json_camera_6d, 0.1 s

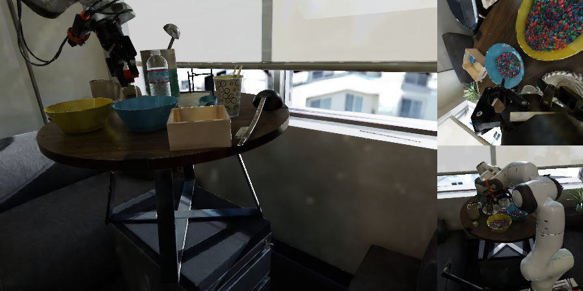R -258 -187 781, 38 92 5, -60 20 77, 86. Camera 216, -5 -93 -37
{"arm": {"position": [-0.258, -0.187, 0.781], "rotation": [-0.703, 0.324, -0.633, -0.602, 0.202, 0.772], "gripper": 0.086}}

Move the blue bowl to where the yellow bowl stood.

{"arm": {"position": [-0.268, -0.196, 0.769], "rotation": [-0.699, 0.300, -0.649, -0.622, 0.193, 0.759], "gripper": 0.088}}
